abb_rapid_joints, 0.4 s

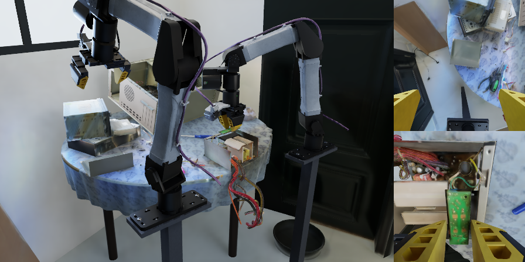R joints 56 99 77 -68 0 -35, 174 -56 109, 0 0 -100, 100 0 0, 26. L joints 14 77 98 -84 6 10, 271 359 308, 45 0 -89, 4 -100 1, 93. Camera -597 677 490, 75 -57 -35, -61 -80 0
T_ROB_R: MoveAbsJ [55.5,99.0,76.8,-68.2,-0.2,-34.6], vmax, fine, tool0;
T_ROB_R: g_MoveTo 25.7;
T_ROB_L: MoveAbsJ [13.8,77.0,97.6,-84.3,6.0,10.1], vmax, fine, tool0;
T_ROB_L: g_MoveTo 93.0;

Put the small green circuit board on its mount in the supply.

T_ROB_R: MoveAbsJ [55.2,98.7,74.2,-65.3,-0.2,-34.6], vmax, fine, tool0;
T_ROB_R: g_MoveTo 0.0;
